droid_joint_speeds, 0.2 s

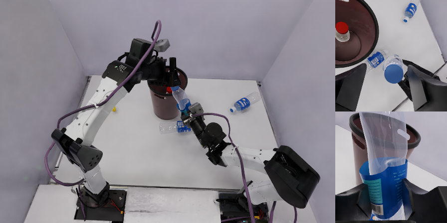R joints 45 83 32 59 16 -19, 342 -48 233, 87 47 12, 42 -86 29, 40. L joints -30 102 119 -50 14 -21, 377 22 364, 58 -63 -52, -46 -78 43, 72. Camera -125 29 874, 57 0 -82, 3 -100 1

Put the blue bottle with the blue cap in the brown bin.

[0.00, 0.00, 0.00, 0.00, 0.00, 0.00, 0.75, -0.06, -0.07, -0.25, 0.19, -0.04, 0.00, 0.16]
